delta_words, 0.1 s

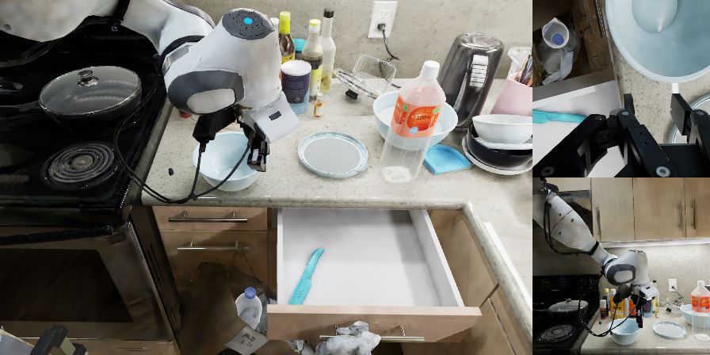R -7 523 619, 4 96 29, 18 -29 94, 40. Camera 655, 0 68 73, 100 0 0

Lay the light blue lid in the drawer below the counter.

R right 66 down 27 away 36 tipnear 5 cw 4 tipright 1 close 1
